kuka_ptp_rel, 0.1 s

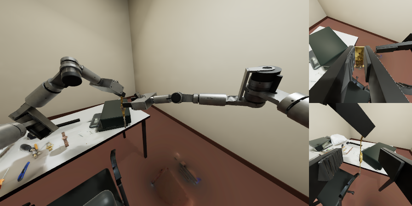R joints 15 73 -3 -58 123 8 -20, 666 153 385, 40 87 -27, 91 -42 0, 72. L joints -159 -57 120 -112 -42 93 -47, 698 202 423, 69 -32 -65, -42 -91 0, 16. Base. Camera 122 0 648, 90 0 -44, 0 -100 0

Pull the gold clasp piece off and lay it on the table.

R: PTP_REL {A1 -0.10, A2 0.12, A3 0.13, A4 0.24, A5 0.49, A6 0.00, A7 -0.55}
R: GRIP(71.2)
L: GRIP(0.0)
